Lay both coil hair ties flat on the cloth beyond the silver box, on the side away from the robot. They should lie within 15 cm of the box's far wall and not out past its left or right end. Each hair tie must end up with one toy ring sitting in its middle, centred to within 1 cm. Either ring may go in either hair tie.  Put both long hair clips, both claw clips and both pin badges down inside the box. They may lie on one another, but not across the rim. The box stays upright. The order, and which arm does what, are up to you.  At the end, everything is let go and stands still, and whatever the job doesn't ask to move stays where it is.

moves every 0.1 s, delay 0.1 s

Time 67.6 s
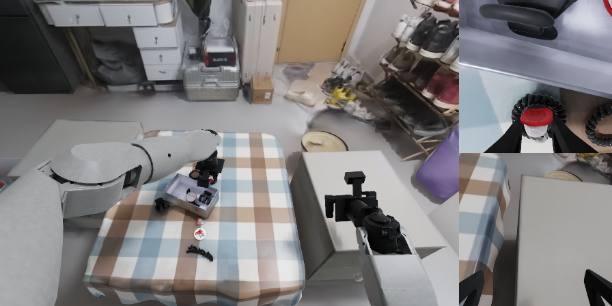C548 R593650346510558581599485499089e584652199 L488692392500600501402500520026e440587309 E500547

L500504499
L500503498
L501503497
L500502498
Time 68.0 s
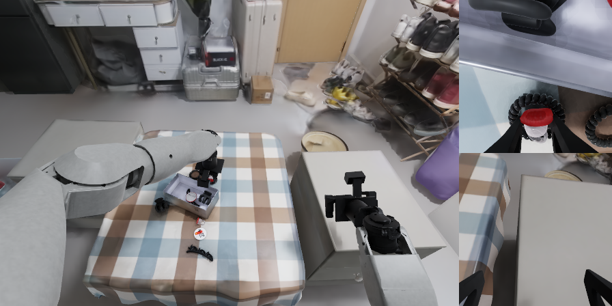C548 R593650346510558581599485499089e584652199 L488693393500600501402500520026e441588309 E500547

L500501498
L500501498
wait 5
L500499500500500500514
L500499500500500500509
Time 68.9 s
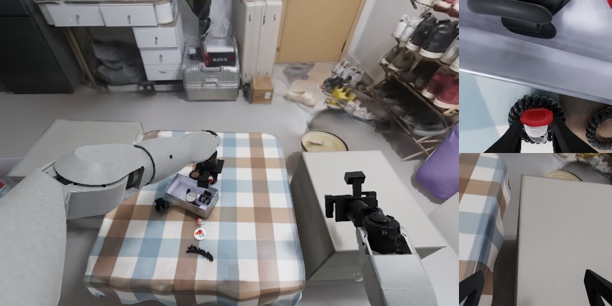C548 R593650346510558581599485499089e584652199 L488693393500600501402500520026e441588309 E500547

L500499500500500500508
hold
hold
hold
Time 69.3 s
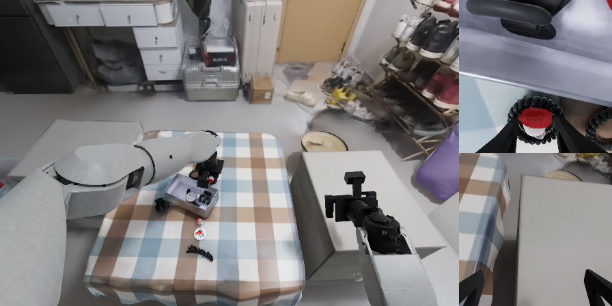C548 R593650346510558581599485499089e584652199 L488694393500600501402500520034e440587309 E500547

L500489500
L500480500
L502460500
L496442503
L490447481
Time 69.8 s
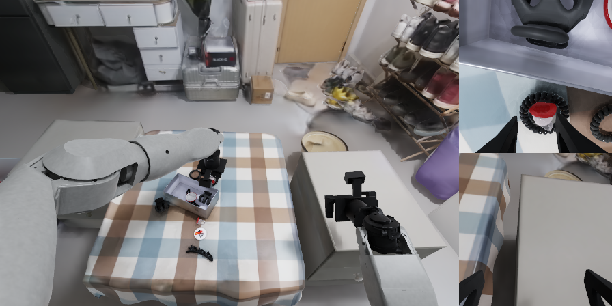C548 R593650346510558581599485499089e584652199 L490684389500600499402500521034e434582309 E500547

L489461457
L489483432500500499528e433499469
L486497418498500500528e434514460
L487501412498500499517e436520454
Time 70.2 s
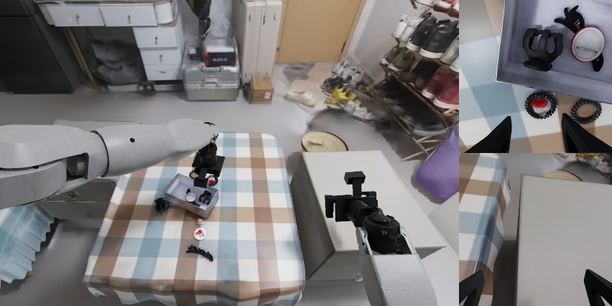C548 R593650346510558581599485499089e584652199 L488673377500600502402499521052e418575305 E500547

L486502406e439520451
L486504406e445521449
L487505409e451521449
L489517433e469525459
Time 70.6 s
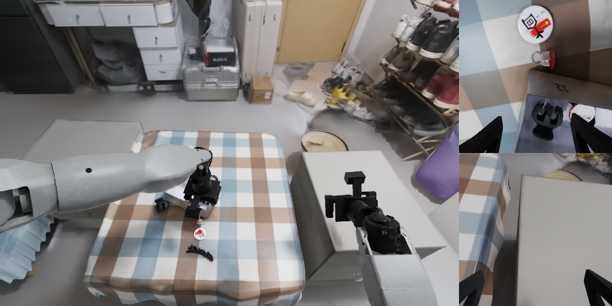C548 R593650346510558581599485499089e584652199 L484673345500600501402500521061e400583290 E500547

L492529458e486527471
L494528484
L502519494
L503508502
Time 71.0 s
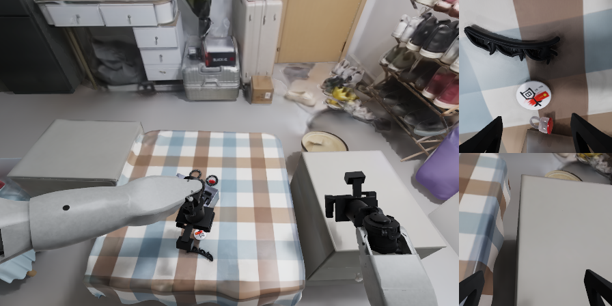C548 R593650346510558581599485499089e584652199 L480684333500600499402501521061e393591281 E500547

L502505504e504513494
L501502502e502511494
L501504496
L500504494
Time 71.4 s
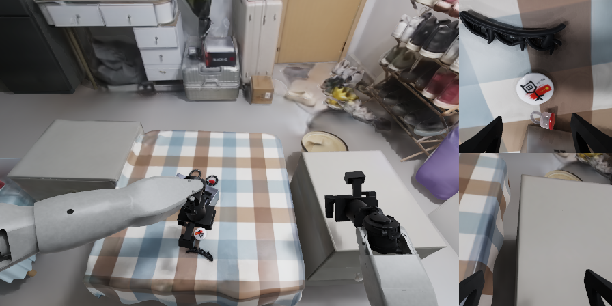C548 R593650346510558581599485499089e584652199 L481684336501600501402500520061e394594280 E500547

hold
L501498501
L501497502
L501498501
L501498501
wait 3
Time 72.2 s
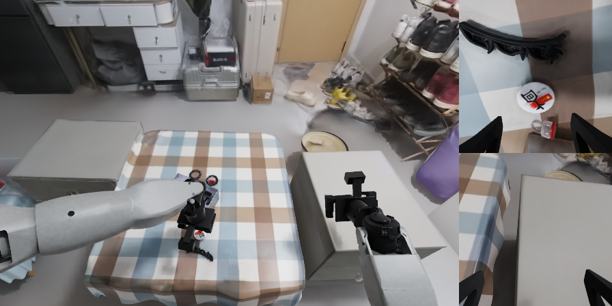C548 R593650346510558581599485499089e584652199 L481685334500600500402500520061e394595280 E500547

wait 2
L500506500
L500513500
L500519499
L501522497
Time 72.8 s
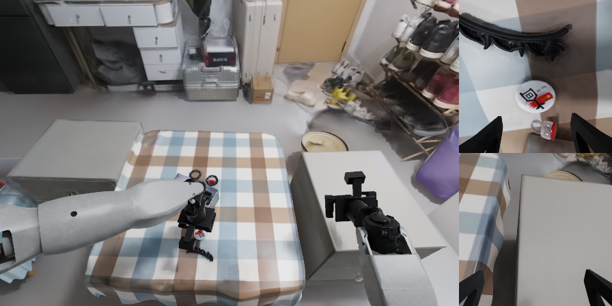C548 R593650346510558581599485499089e584652199 L481688336501600501402501520061e395596280 E500547

L501519496
L500513497e505511495
L500508499e503510495
L500508498
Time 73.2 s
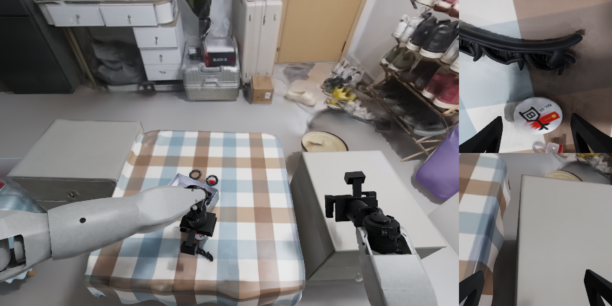C548 R593650346510558581599485499089e584652199 L481694336501600500402501520061e397599279 E500547

L499507496
L500503497
L500501498500500500460
L500501498500500500460
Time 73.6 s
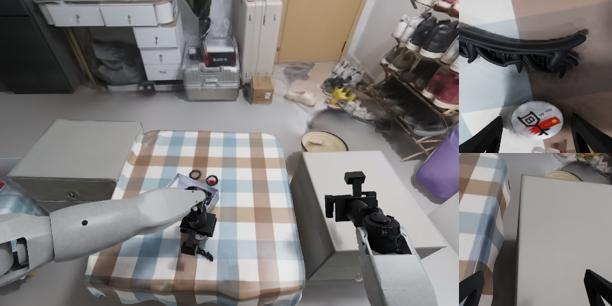C548 R593650346510558581599485499089e584652199 L481695335501600500402501520048e397601278 E500547

L500500498500500500460
L500500498499500500460
L500500498499500500460
L500500498500500500460
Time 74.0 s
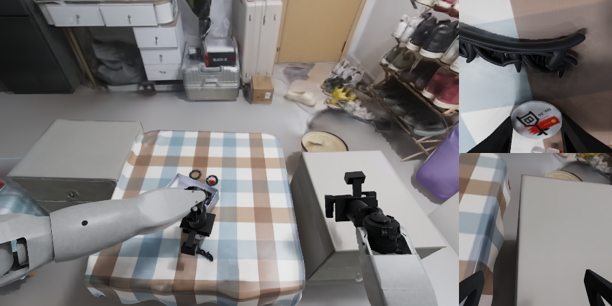C548 R593650346510558581599485499089e584652199 L481695335501600500402501520043e397601278 E500547

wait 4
L500493499
L500485499
L500468500
L499454505
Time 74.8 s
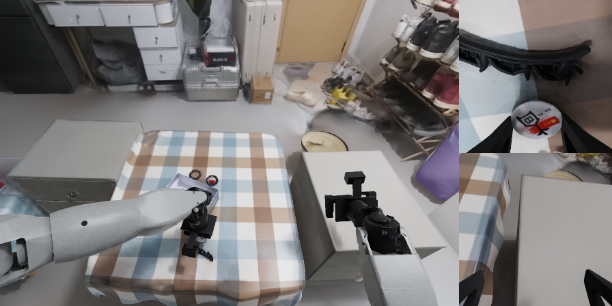C548 R593650346510558581599485499089e584652199 L482694332501600498402501521043e397600278 E500547

L493443521
L489440533
L483460551
L477480564
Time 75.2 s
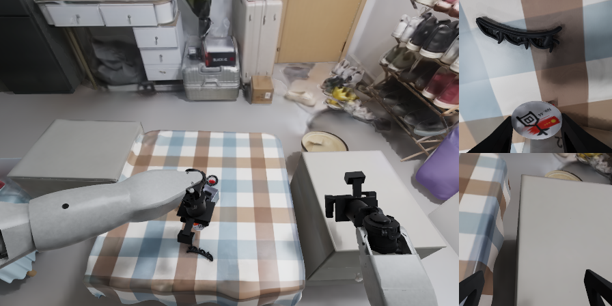C548 R593650346510558581599485499089e584652199 L481676338502600498402502522043e394593281 E500547

L473494569502498502490
L479497565e521487526
L487503557e524489527
L489506553
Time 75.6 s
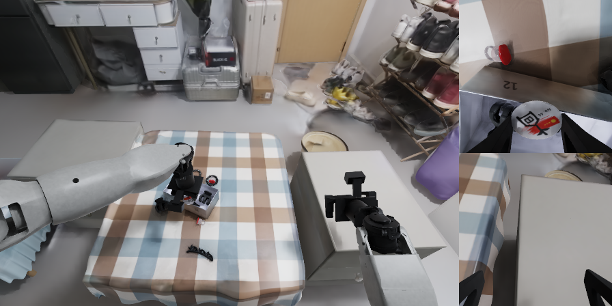C548 R593650346510558581599485499089e584652199 L470678364500600498402501520043e400589288 E500547

L494513533
L498518514
L505514503
L504512500
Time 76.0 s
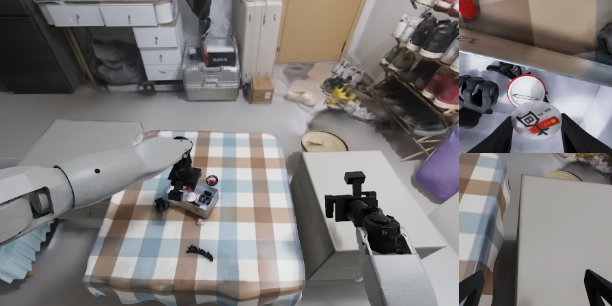C548 R593650346510558581599485499089e584652199 L468683372500600500402500520043e405588293 E500547

L502506502
L500503505
L501499505
L501497504
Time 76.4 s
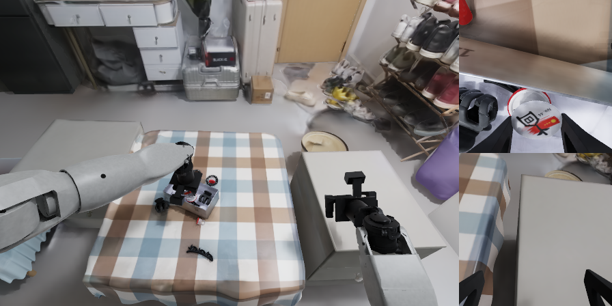C548 R593650346510558581599485499089e584652199 L468687371500600499402500520043e407591293 E500547

L502495504
L501495503
L502495503
L501495504
L501496504
L501497502
L501497501
L500497501
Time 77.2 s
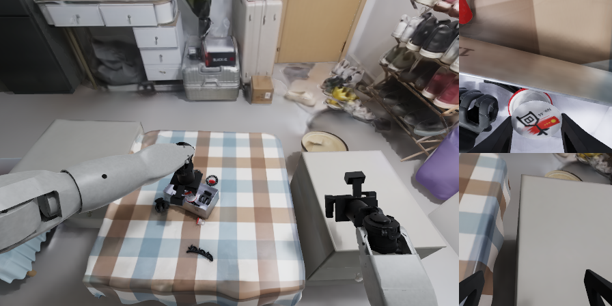C548 R593650346510558581599485499089e584652199 L468688371500600499402500520043e407591293 E500547

L499498501
L499498501
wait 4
L500499500500500500514
L500499500500500500508
L500499500500500500508
hold
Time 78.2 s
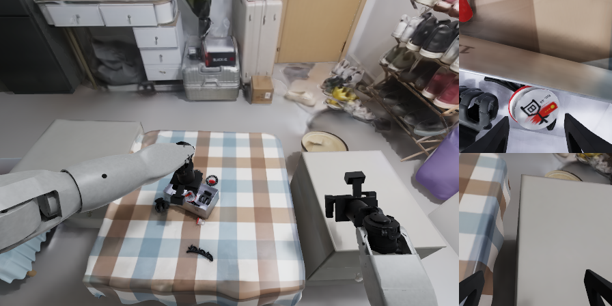C548 R593650346510558581599485499089e584652199 L468687372500600499402500520050e407591293 E500547

hold
hold
L500491500
L500482500
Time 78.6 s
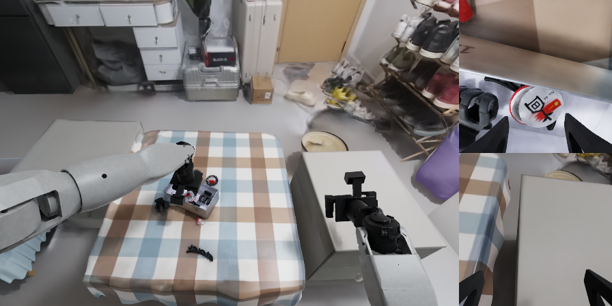C548 R593650346510558581599485499089e584652199 L468687372500600499402500520050e407590293 E500547

L503466495500498499500
L501456491500495500500
L505470472500480499485
L509488455501467500485
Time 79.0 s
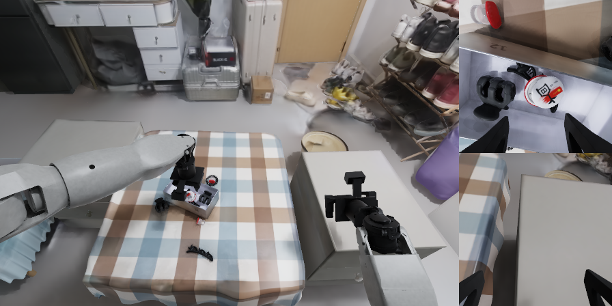C548 R593650346510558581599485499089e584652199 L471673369500600501400500507044e402587291 E500547

L513502444499462499491
L511510442498460500500e482522471
L511508447498458499500e485523472
L511506451499459499500e487520473
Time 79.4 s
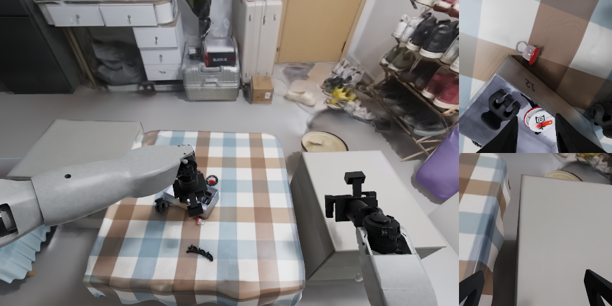C548 R593650346510558581599485499089e584652199 L476673352501600502410502457033e395589284 E500547

L507508460498472500500
L507507460498472500500
L505504474499481499500
L506502472499478499500
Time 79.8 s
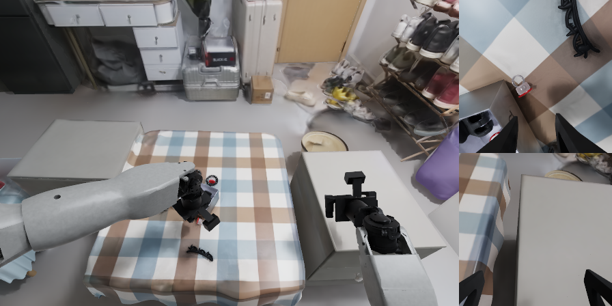C548 R593650346510558581599485499089e584652199 L478674339500600501430501429033e392594278 E500547

L504503478499483500500
L508505465499480500500
L512508453499474500500
L510516457498482499500
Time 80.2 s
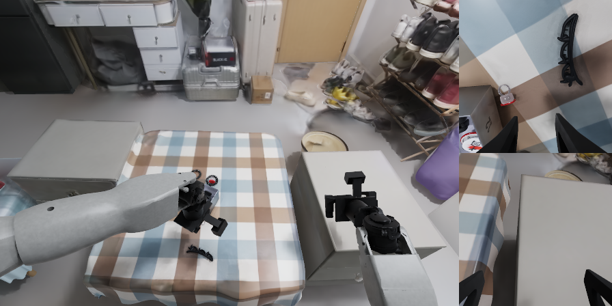C548 R593650346510558581599485499089e584652199 L481675328500600503460502408033e390598273 E500547

L505525470498495499500e501519482
L500522488e503515488
L501517493
L501512495
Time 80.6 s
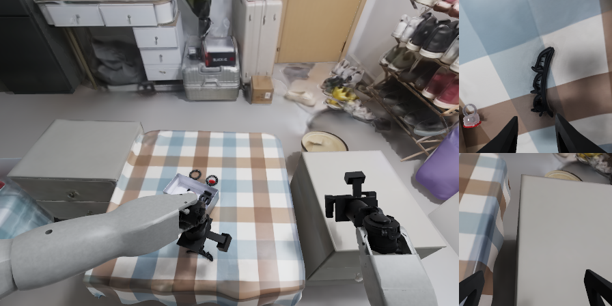C548 R593650346510558581599485499089e584652199 L482682320501600501465501406033e390602268 E500547

L502509499
L502505498
L501503498
L501501498
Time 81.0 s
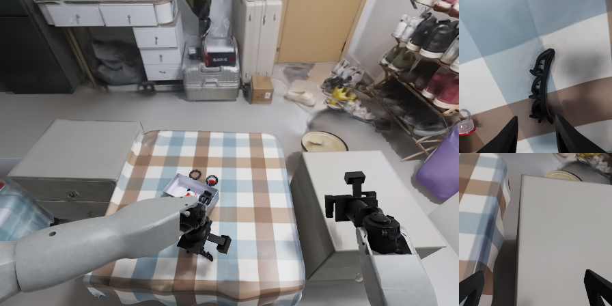C548 R593650346510558581599485499089e584652199 L482684320501600501465501406033e390604267 E500547

L501501498
L501501498
L501501498
L501500498
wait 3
L501506499
L500513499
L500520498
L501522497
